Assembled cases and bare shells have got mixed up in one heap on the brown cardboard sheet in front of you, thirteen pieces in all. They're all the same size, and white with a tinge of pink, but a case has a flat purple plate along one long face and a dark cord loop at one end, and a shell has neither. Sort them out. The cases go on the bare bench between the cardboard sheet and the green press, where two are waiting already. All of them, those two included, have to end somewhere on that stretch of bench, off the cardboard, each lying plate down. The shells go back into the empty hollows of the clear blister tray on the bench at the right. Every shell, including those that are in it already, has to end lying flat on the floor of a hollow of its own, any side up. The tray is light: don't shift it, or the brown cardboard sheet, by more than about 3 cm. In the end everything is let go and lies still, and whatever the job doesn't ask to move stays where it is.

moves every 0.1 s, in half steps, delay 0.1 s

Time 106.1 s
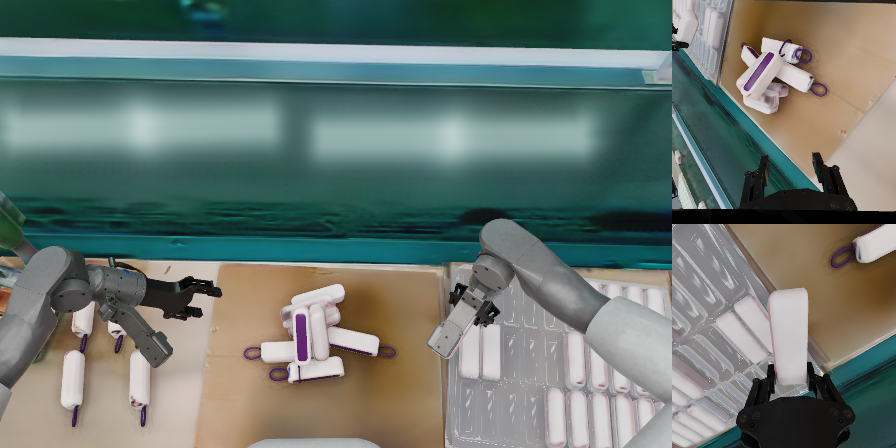C563 R567775340500600500415500552036e609675282 L447766342567574512435565460054e376703260

R628534484498436500490
R587544486498460500490e529542468
R551548488498480500490e517540484
R515530492498492502490
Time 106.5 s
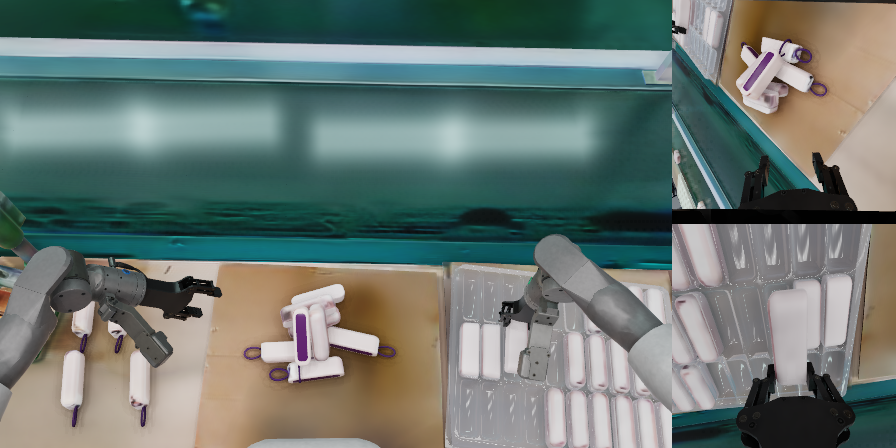C563 R589781338501600501401501515036e617679273 L447766342566574512435565460054e376703260

R505510495
hold
hold
hold
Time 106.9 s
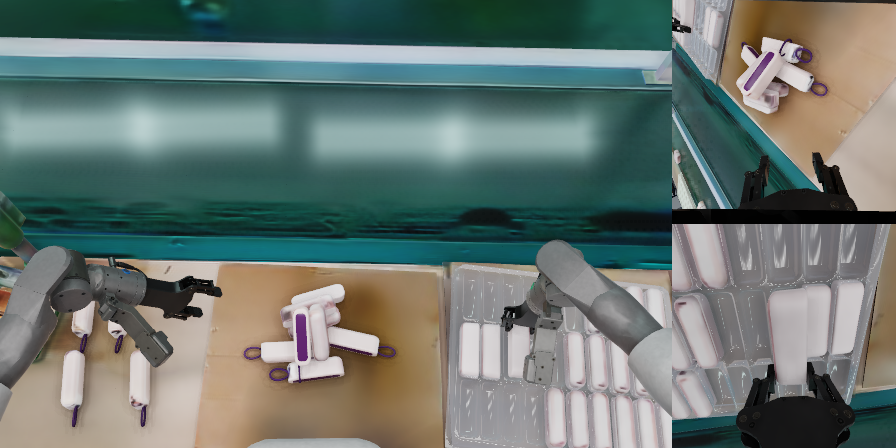C563 R590784337500600500401500513036e617682273 L447766342566574512435565460054e376703260

R502512502502498500490
R502524502
R500530498
R498528498
R498526500
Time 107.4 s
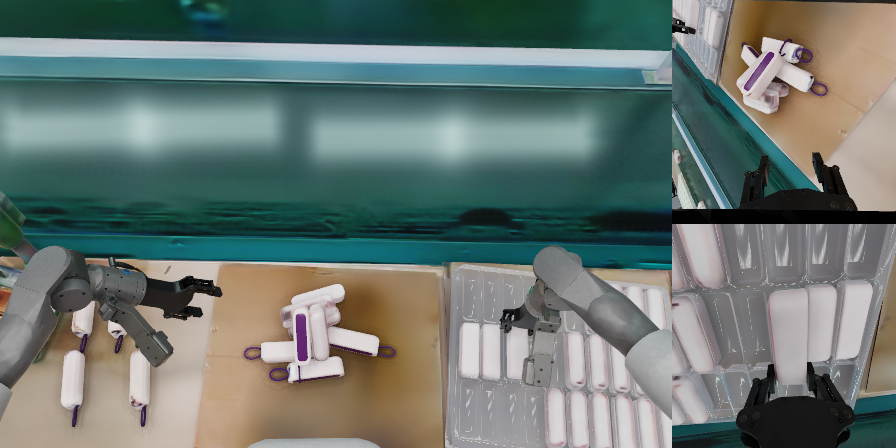C563 R591788337500600501401500512036e617683274 L447766342567574512435565460054e376703260

R500524500
R500516500500500500514
R500506500500500500509
R498480502500502500507
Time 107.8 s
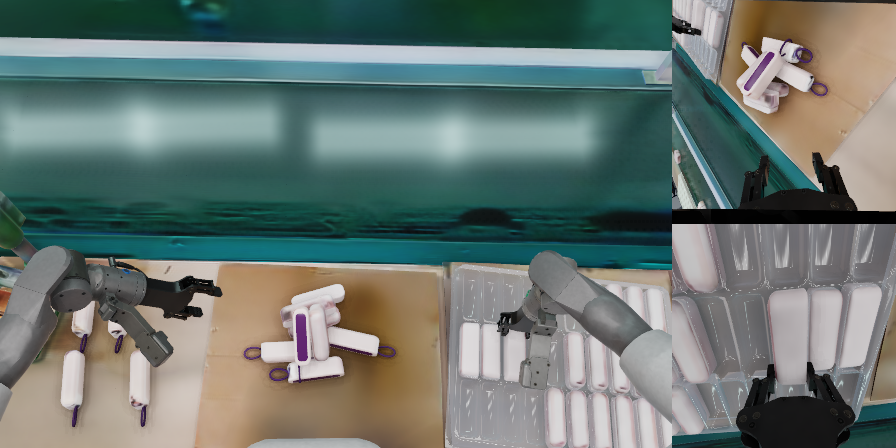C563 R591792337500600500401500512040e616684275 L447766342567574512435565460054e376703260

R498458502500504500500
R465448501502524500509
R433448499502542500509
R397464496500556500506
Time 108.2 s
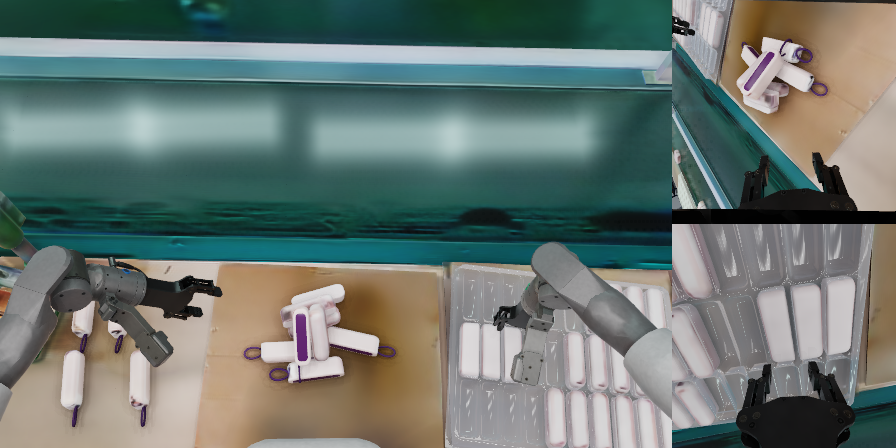C563 R586784337500600500403500526049e616682275 L447766342567574512435565460054e376703260

R381478495500570500500
R376492490500574500500
R382498489500576500500
R385506488498576500500
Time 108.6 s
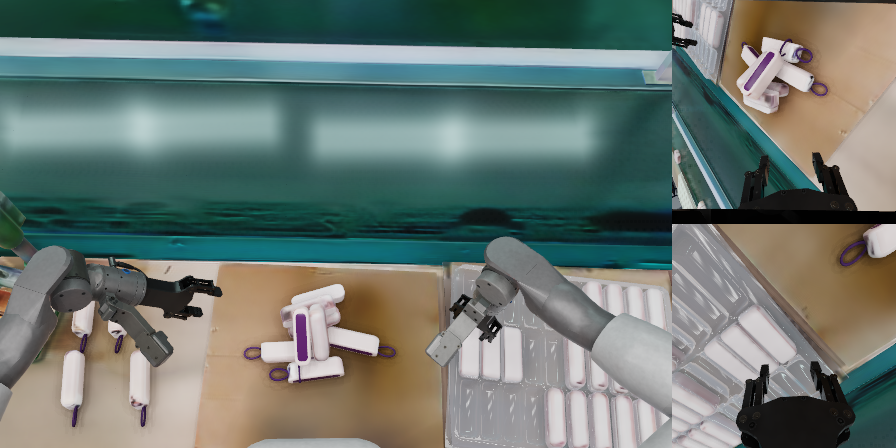C563 R563780337500600501431499572052e610680282 L447766342567574512435565460054e376703260

R384510490498576500500
R380514489500578500500
R378518489500578500500
R378524489498568500500
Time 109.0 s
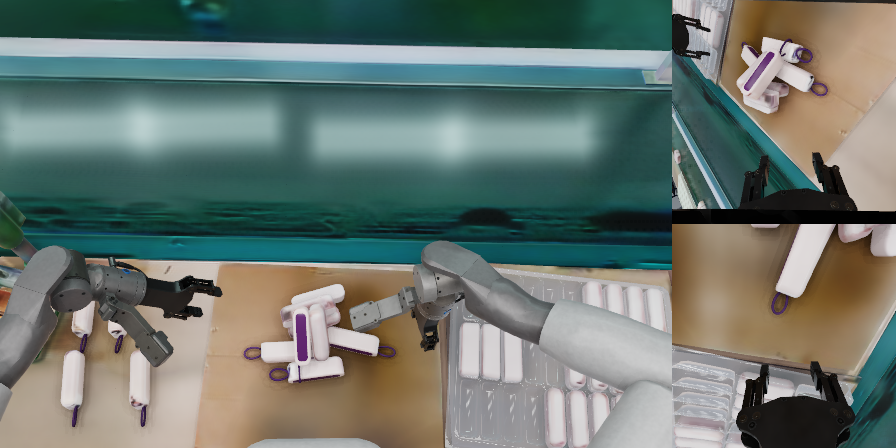C563 R540782336501600501484499599052e600684292 L447766342567574512435565460054e376703260

R382528489498560502500
R411528490500538502500
R446526495500518498500
R481514503501508496500
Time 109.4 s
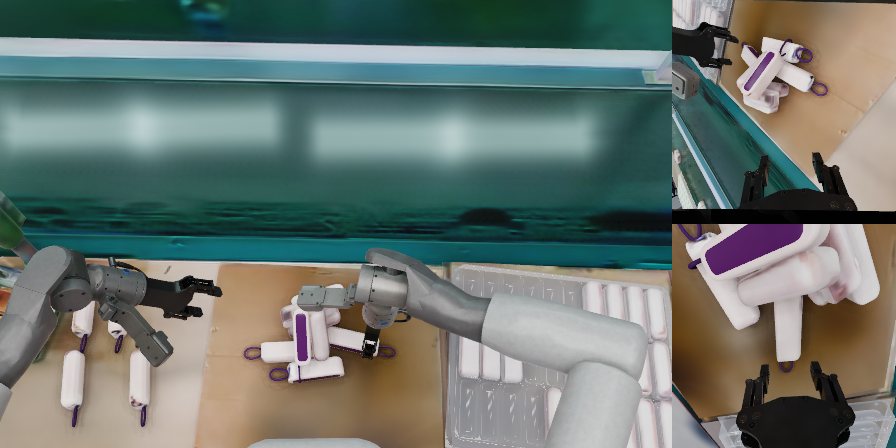C563 R519787334499600499521501598052e587692301 L447766342567574512435565460054e376703260

R499504504
R504500503
hold
hold
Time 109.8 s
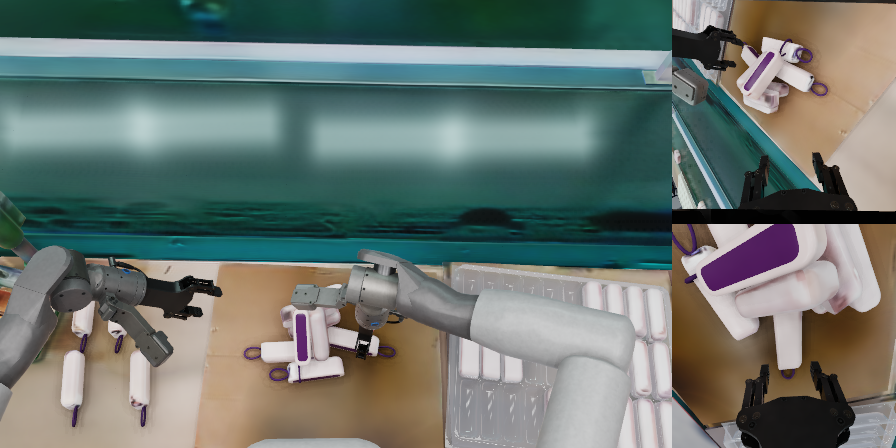C563 R518788334500600499523500597052e583691302 L447766342567574512435565460054e376703260

R504518503
R506536503
R504544499
R503540496e485498506
R500536498e483490507
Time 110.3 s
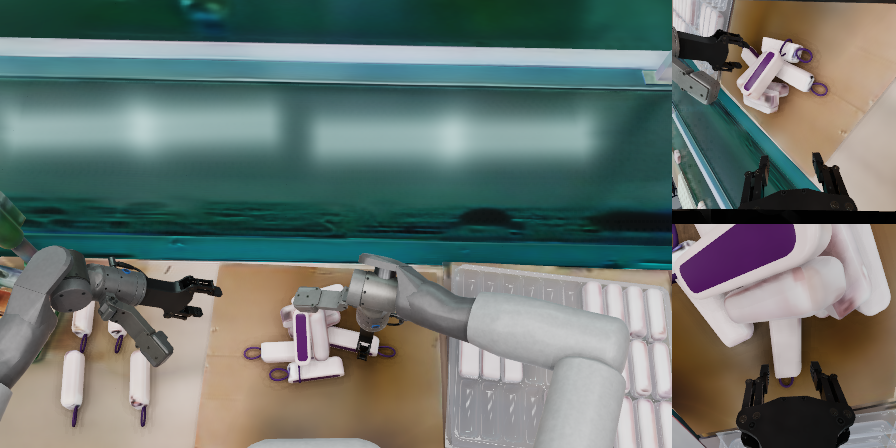C563 R518795334500600499523501597052e583694302 L447766342567574512435565460054e376703260

R505530505
R502518502500500500460
R500508498500500500460
R500502498500500500460e491480505
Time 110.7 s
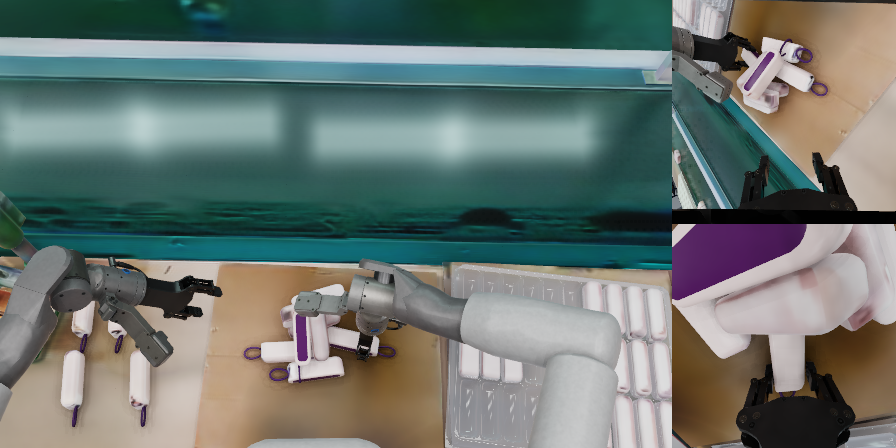C563 R518799335500600500523500597038e580693303 L447766342567574512435565460054e376703260

R500502498500500500464e491480505
R502502500500498500464
R502502498500498500464
hold
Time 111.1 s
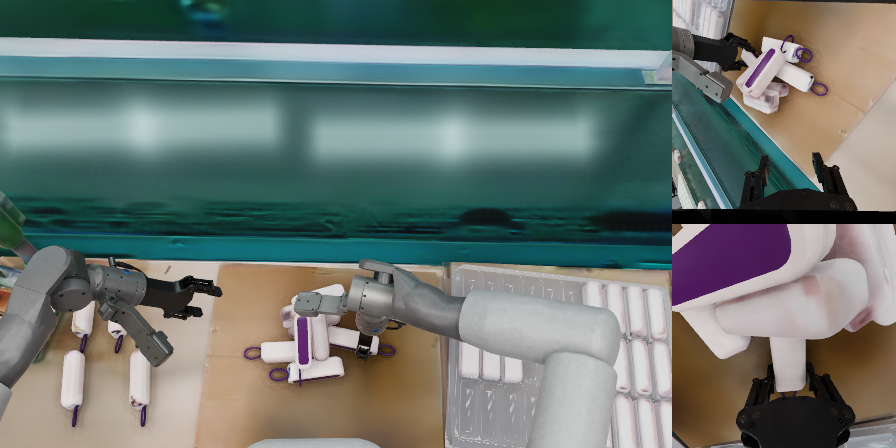C563 R518799335500600500523500597036e579691304 L447766342567574512435565460054e376703260

hold
hold
hold
hold
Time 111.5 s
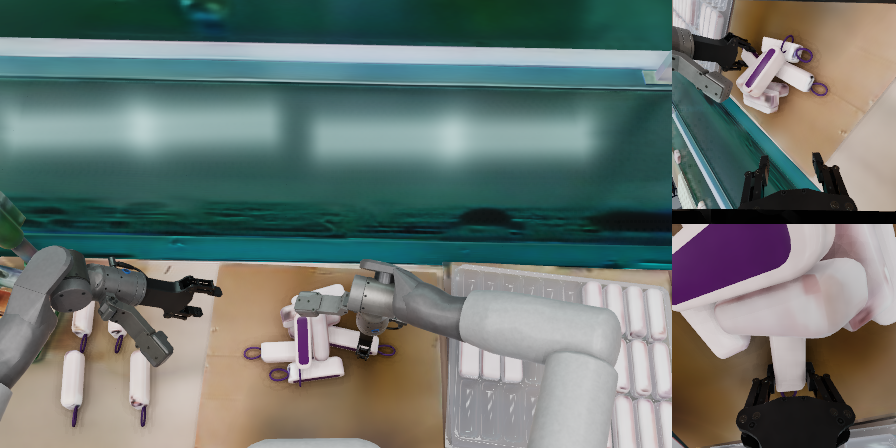C563 R518799335500600500523500597036e579691304 L447766342567574512435565460054e376703260

hold
R513494496 L502496498
R523488494 L505492497500502500500
R525464496 L509482491502504498500
R518442503e516440490 L514476488
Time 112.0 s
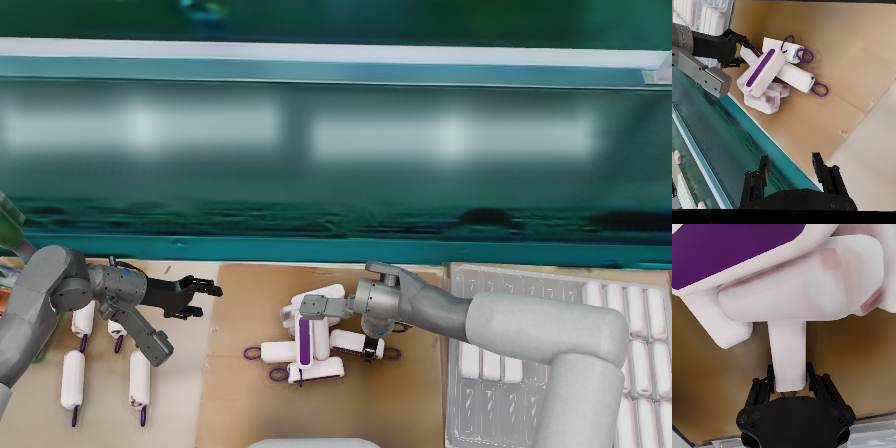C563 R522798333501600499522501597036e581688303 L447765342567574512435565460054e376702260

R507402507504496503490e512408486 L517470484502506498500
R502370514508488503490 L519466481504510499500
R475358518516458517490 L524458479504512499500
R454362519522428528490 L526454476505514497500
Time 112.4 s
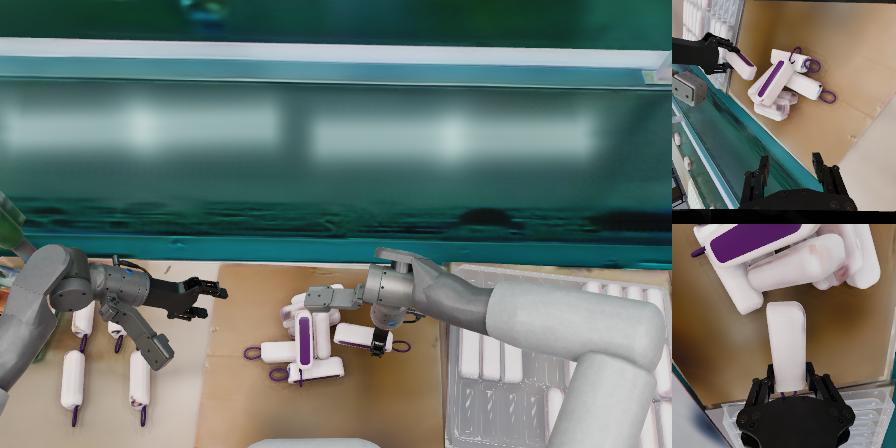C563 R522779332497600500514500599036e585673299 L451759339568572510434567465054e375701259

R439382515523418532490 L530450476507514497500
R428402517525420534490 L528452476505514497500
R417424515525420536490 L530452476505516497500
R411432514524420538490 L530454476506514499500
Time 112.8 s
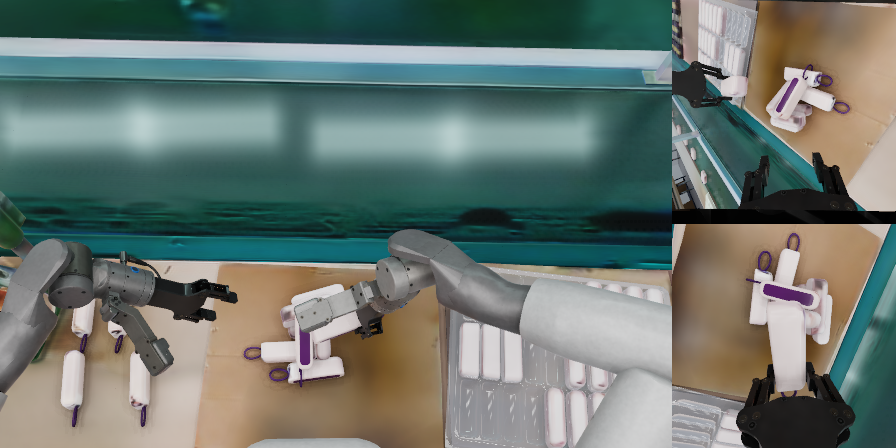C563 R509758334471596507458481589036e590661292 L457750334571570505433569473054e375700258

R404444517524422540490e503540517 L532458479504512499500
R400452518522424540490e489556531 L529464480504510499500
R390470515520426542490 L525474484504508499500
R380482517520428542490 L525478486502506498500
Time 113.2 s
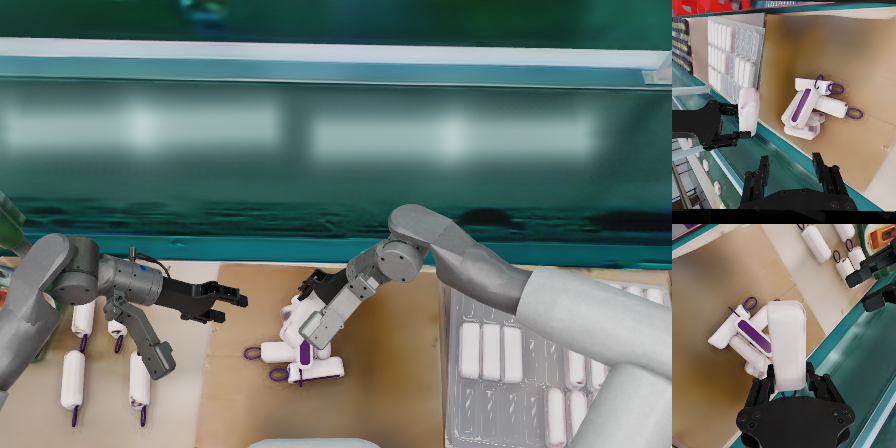C563 R489748336444583496426452548036e589668296 L462742330572570502432571480054e375699259

R411510512513450530490 L520490491
R442528511509470522490 L517496493
R474520508504486511490 L509500495
R489504504 L505500497
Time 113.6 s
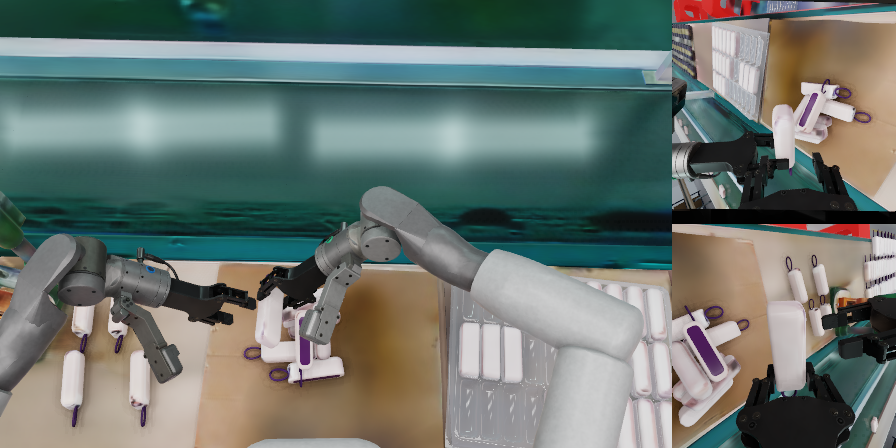C563 R474750338432572482426435518036e578678303 L466740329572569501432571482054e375698260

R495492505
R495492503
R495492503
R495492503
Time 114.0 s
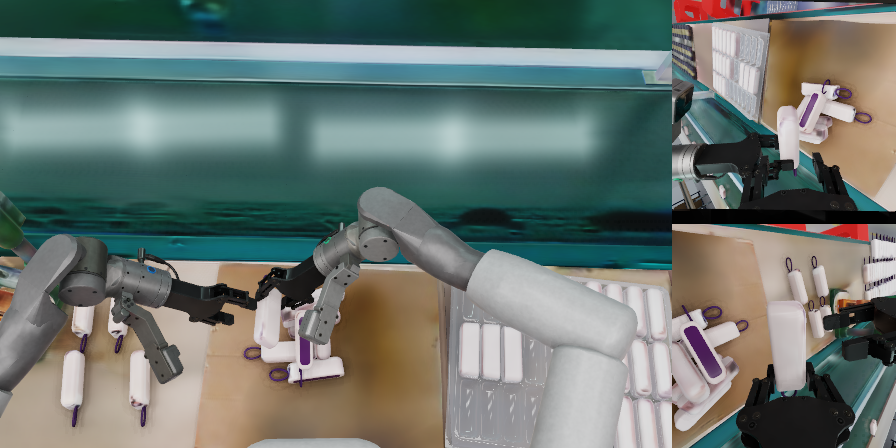C563 R473751338432571482427434517036e578679303 L466740329572569501432571482054e375698260

R498494502
hold
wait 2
L510510500
L522520500502502500500
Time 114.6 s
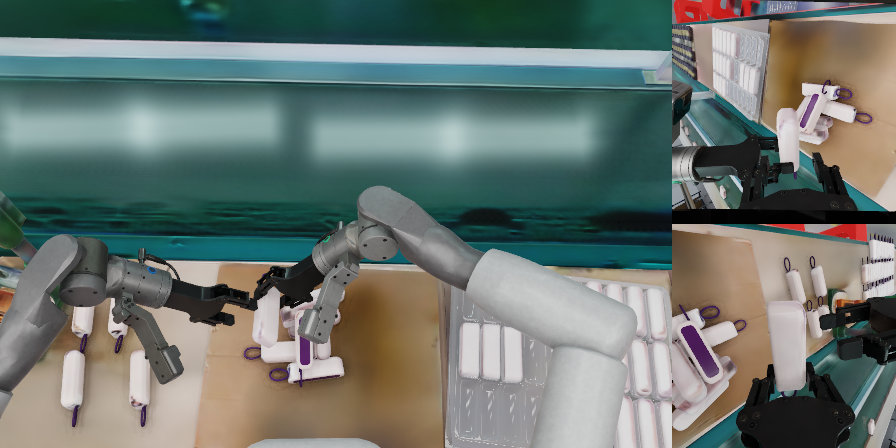C563 R473750338432571482427434517036e577679303 L466740329572569501432571482054e376699260

L533532497
L537538496
L531534495
L523526494
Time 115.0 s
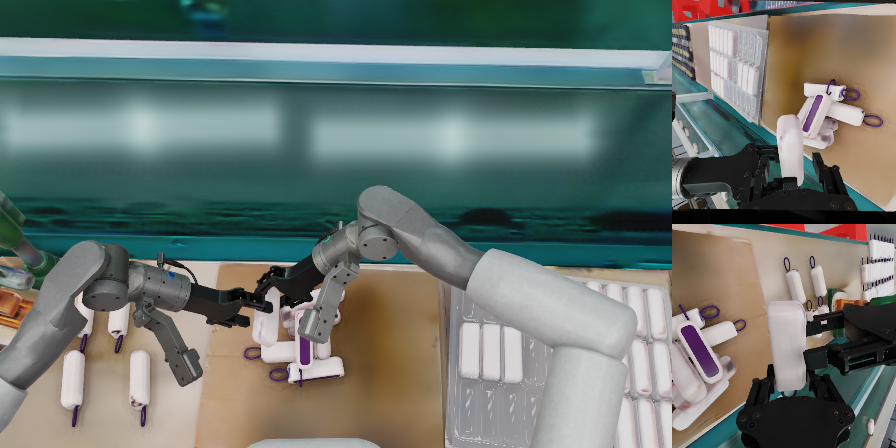C563 R473750338432571482427434517036e577679303 L473746329572569502432571484054e377701263

L511516496498502500460
L505508497498502500460
L500504500500500500460
L500502500500500498473
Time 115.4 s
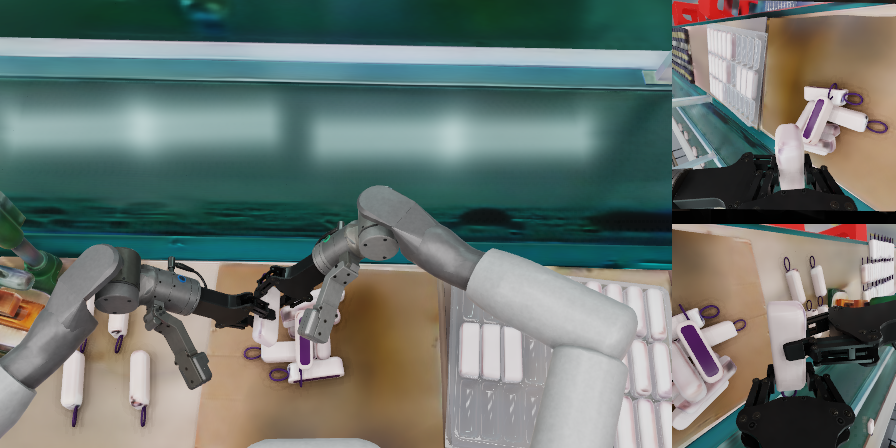C563 R473750338432571482427434517036e577679303 L475748328572569501432571484029e378702265

L498502500498500500473
L498500500498500500473
hold
hold
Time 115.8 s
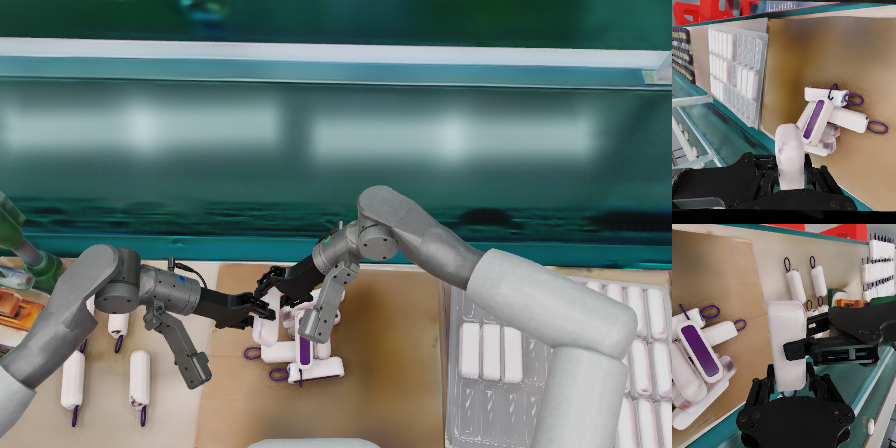C563 R473750338432571482427434517036e577679303 L475748328572569500432571484028e378702265

hold
R500500500500500500515
R500500500500500500515
R506494501500500500513
R514488504
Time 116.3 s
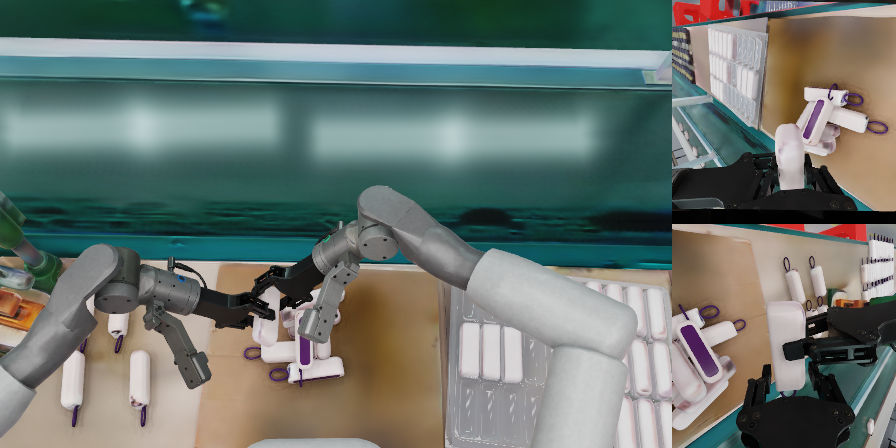C563 R473750338432571482427434517048e578679303 L475748328572569500432571484028e377702264

R525478506 L480508497501500504490
R529472509 L461518492503498509490
R530488501503500492500 L424534484503498517490
R530506493506498487500 L401546476502500525490
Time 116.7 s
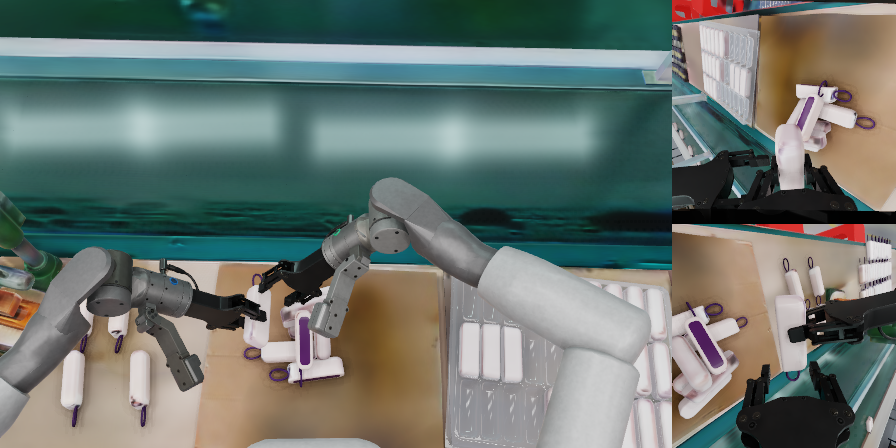C563 R477746339432571482427434517049e580677302 L469751328569572502429569485028e376701261

R527530482510496477500 L384554475505498533490
R524544479513496472500 L383554473506498535490
R521556471518494462500 L383554471506498537490
R521562467521494457500 L383556471506496539490
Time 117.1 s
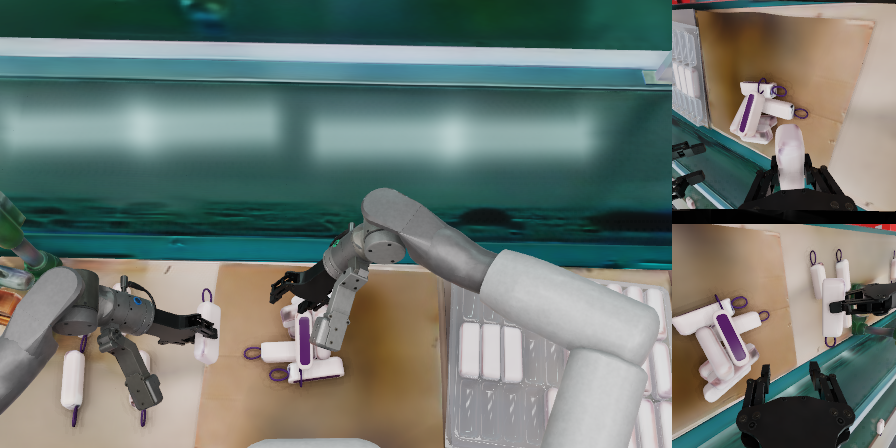C563 R482752336445583488416446511049e580673301 L445761324550586506415550487028e373697250

R518562464522492453500e454480509 L383556469508498540490
R518562466522492451500e440486511 L383558469508498540490
R512562465521492455500 L386558468506498537490
R513566468521492457500 L388558468504498537490
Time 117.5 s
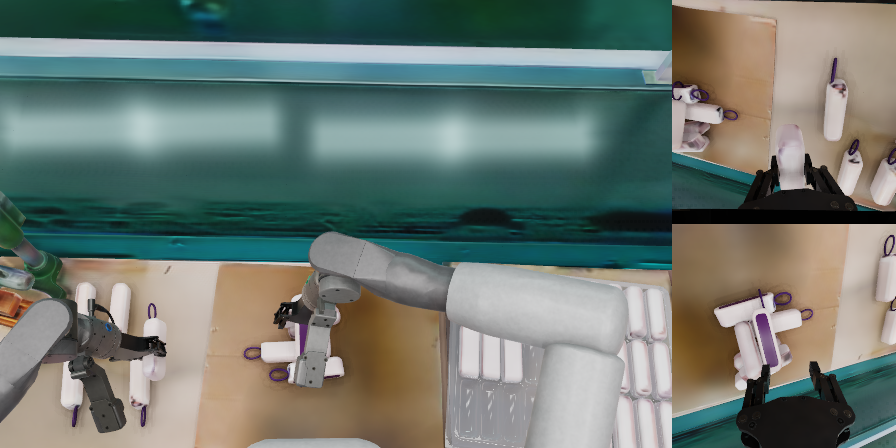C563 R486765330476597501403476502049e570669303 L420773319522597513404524488028e371693240

R514560474516494464500 L394558469503498531490
R512552478512494474500 L400560470504500525490
R508540487507496483500e476530510 L423552474501498516490
R506530489502498490500e494536511 L449542478498496510490
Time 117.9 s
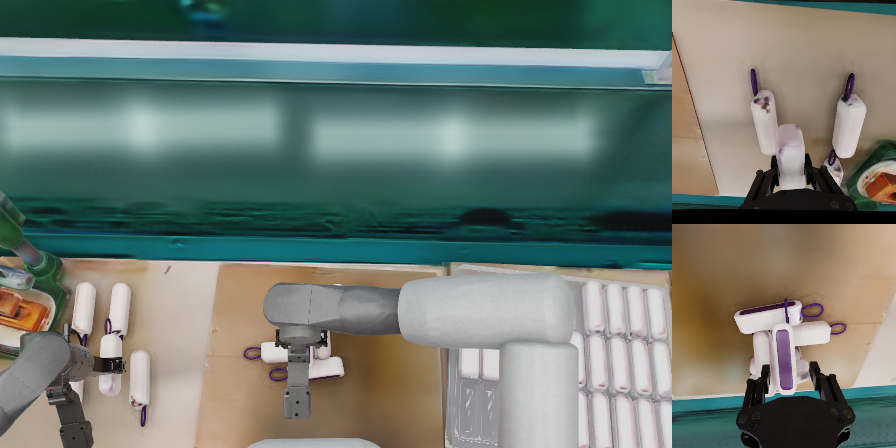C563 R488776326498599511400498496049e557669304 L399784315501598518401503488028e371689233

R501516494 L477522490
R502506500 L491508494
hold
hold
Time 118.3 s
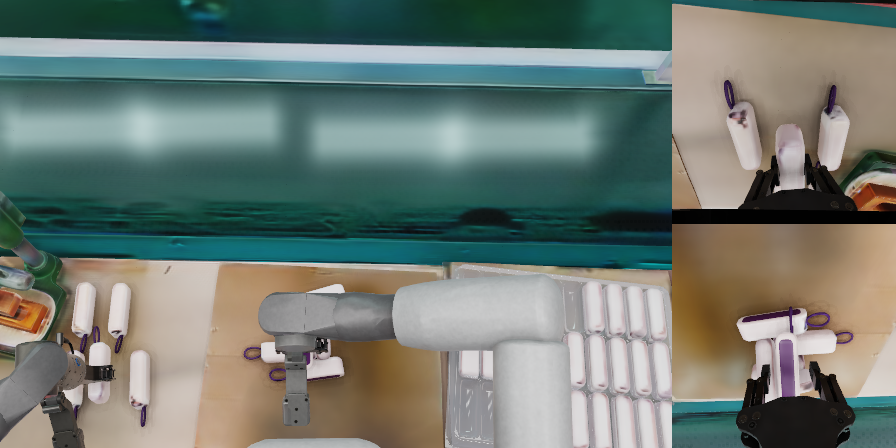C563 R488779325500599511400501496049e556673306 L394788313498598517401500487028e371689233

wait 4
R501516508498504502500 L500518498
R502532514494508501500 L501536496498502500490
R502540511494506501500 L503548494
R498540502e501542506 L503548496
R500536500e503542507 L503538496
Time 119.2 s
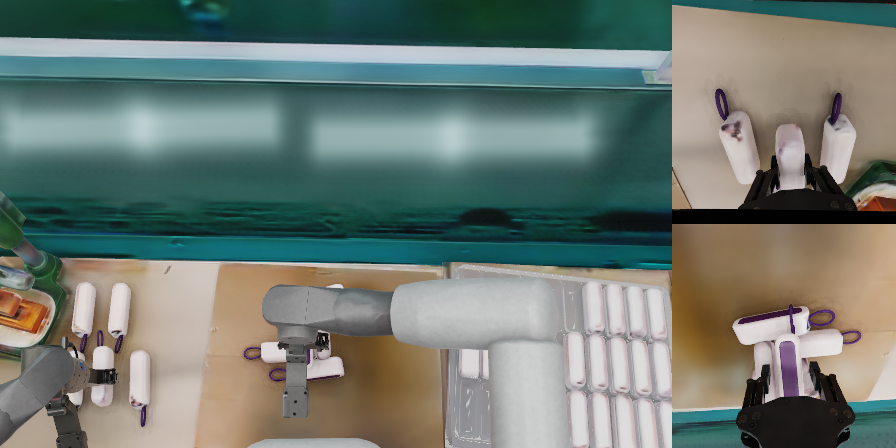C563 R489785328500600509400500500049e556677306 L394795313498599517401500488028e371690235

R498534498 L503528496
R500518500500500500460 L500514498498500500518
R500506498500500500460 L502506498498500500518
R498500498500500500462 L502480500500500500516
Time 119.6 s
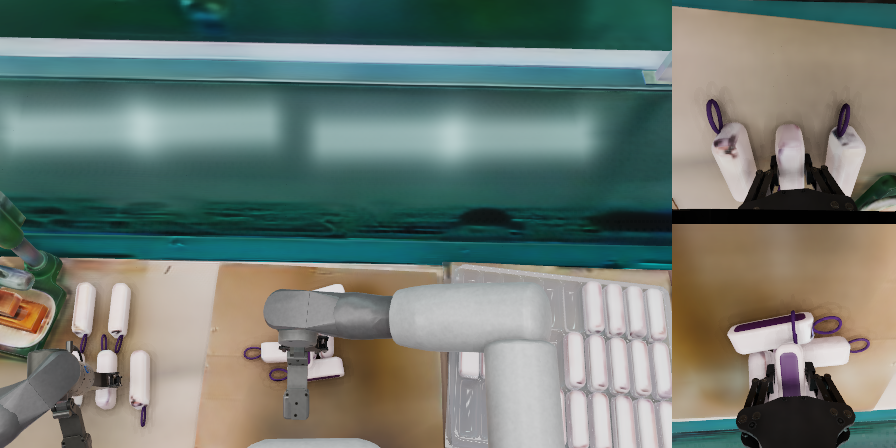C563 R489790328500600509400500500033e556683307 L394799312498599516401500488035e371691237

R498502498500498500472e508516501 L502458500500500500505
R498480498500498500472e514506500 L522426512501502484510
R499460496498500502472 L544408519501502468510
R486438498495496532490 L567404535504502452507
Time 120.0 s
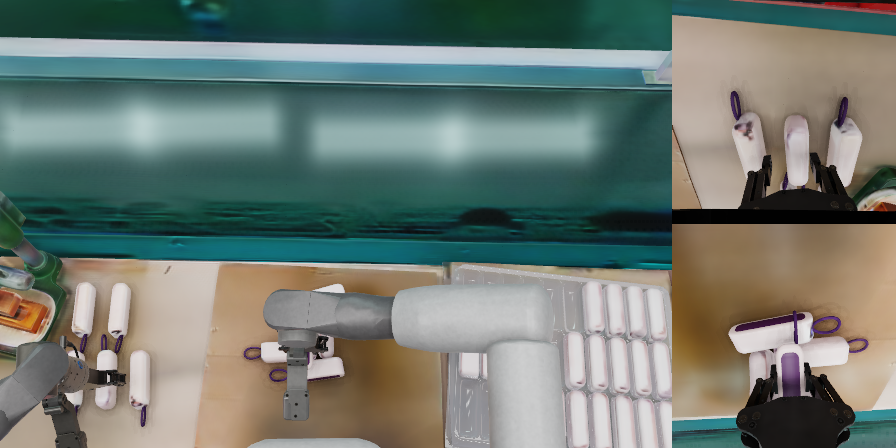C563 R489788327500600508400500500028e560684307 L398790312507599514401509488050e371690234

R476428498488492561490 L585410540506502440500
R482430501484490574490 L597420542505502430500
R476436496483490578490 L603428543502504425500
R479448493483490578490 L605436541500506423500
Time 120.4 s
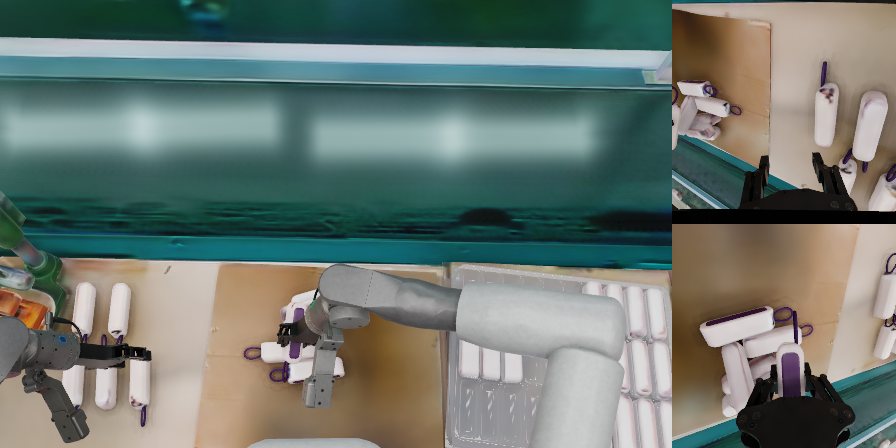C563 R482773326457590498410457494028e580684303 L417772319552584515416553491054e371690234

R479452493483490580490e582588456 L609440540502506421500
R481454495481490580490e553602462 L610448536502506423500
R478456497481490580490 L610454534500506427500
R476454496482490576490 L608460532500506437500
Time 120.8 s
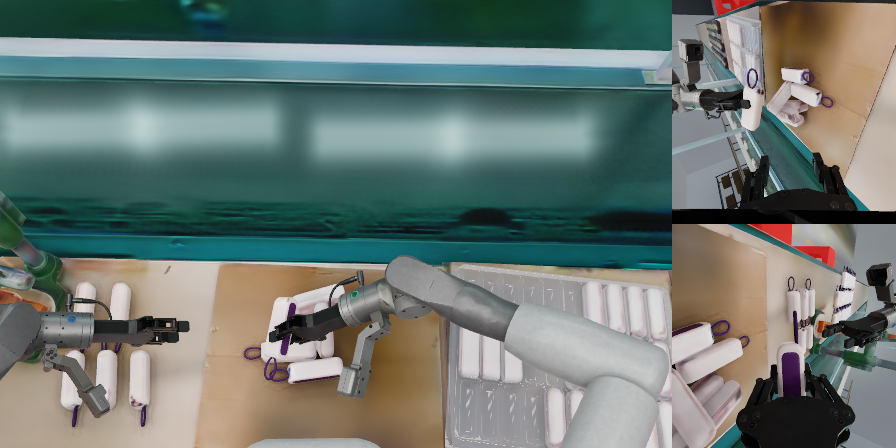C563 R476760324414549483451413495028e594700295 L441758327590542514458591496054e372697246

R475456494482490572490 L607464529501506445500
R474464496488492553490 L586476520500504464500e519552544
R480476497490494535490 L563490512499504482500e516538527
R490486500497498518490 L529494507501502492500
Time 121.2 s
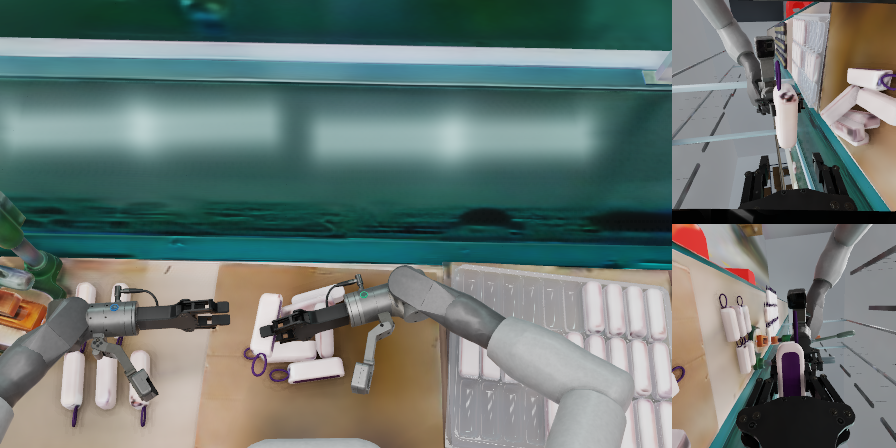C563 R472751323404504473495400503028e590715294 L459751333599510511490599497054e376706257

R496502499 L512498502
hold
hold
hold
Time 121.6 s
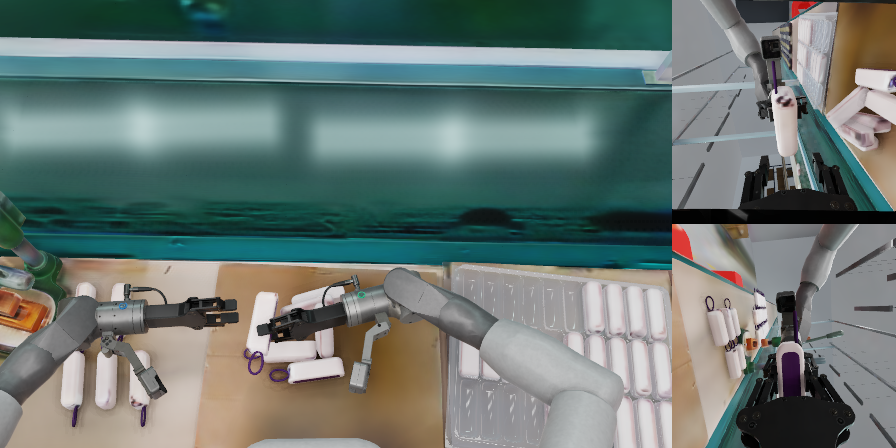C563 R471750323404499473500400504028e588718294 L462750333599508510492600497054e377709259

L518500503499498494500
L534500503498494489500
L553502500498496489500
L561504500497498491500
L553502500
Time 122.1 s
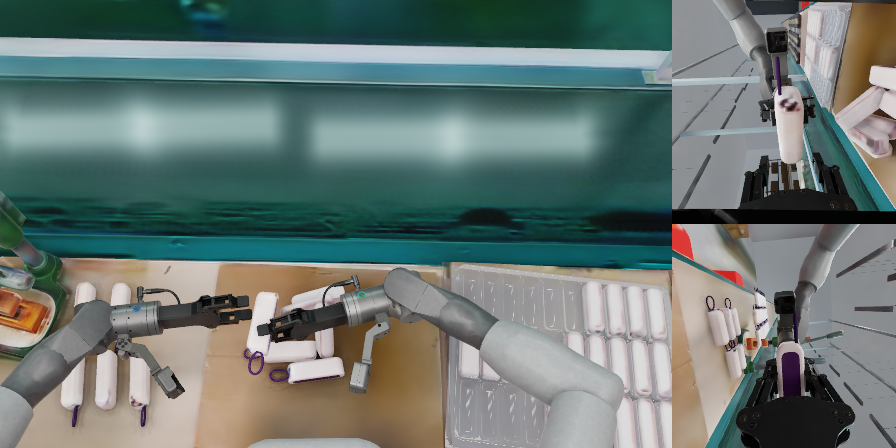C563 R471750323404499473500400504028e588718294 L469750335599502514499600497054e378711260

L539502498
L521500497500502500460
L509500495500502500460
L502500498500500500460
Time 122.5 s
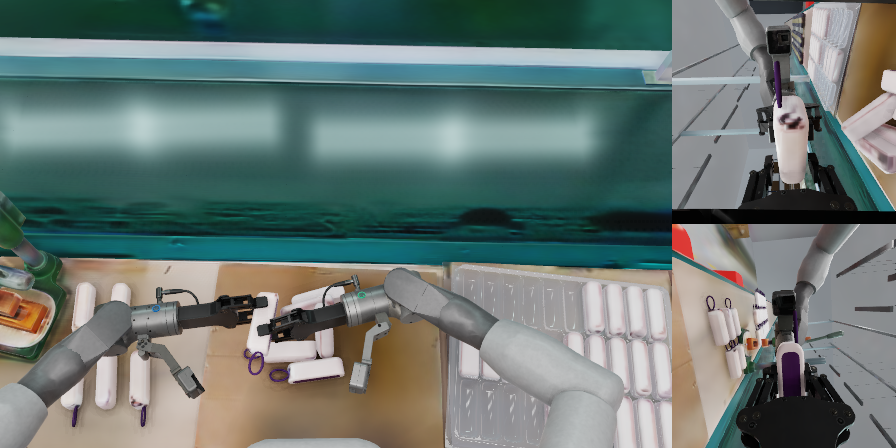C563 R471750323404499473500400504028e588718293 L475751335599501514500600496036e379713262

L502498498500500500473
L502498498500500500473
L502498498500502500473
hold
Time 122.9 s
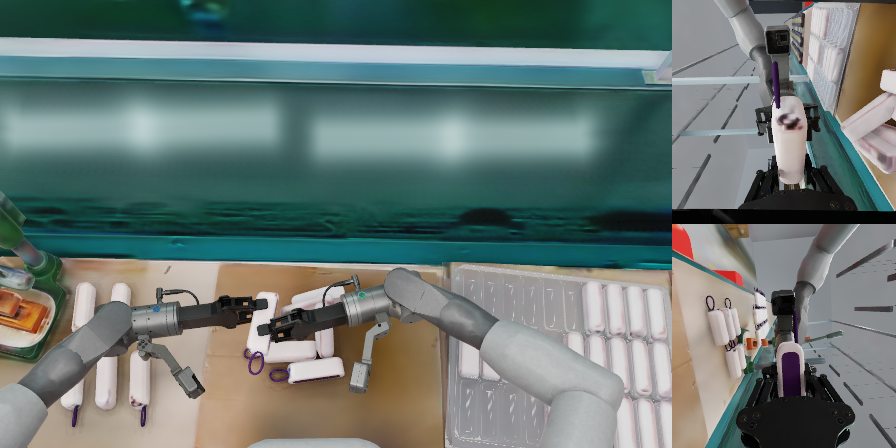C563 R471750323404499473500400504028e588718293 L475751335599501514500600496028e379713262

hold
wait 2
R500500500500500500516
R500500500500500500516
R517500505500500500514
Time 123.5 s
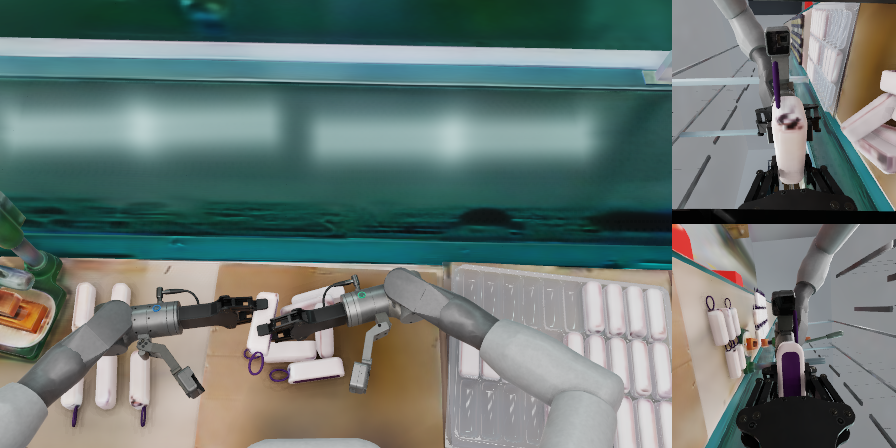C563 R471750323404499473500400504034e589718293 L475751335599501513500600496028e379712262

R537500510
R560506516507508479505 L476512508500498510490
R572512516517516458505 L457522513501496518490
R570512507529522446500 L421538526502492541490
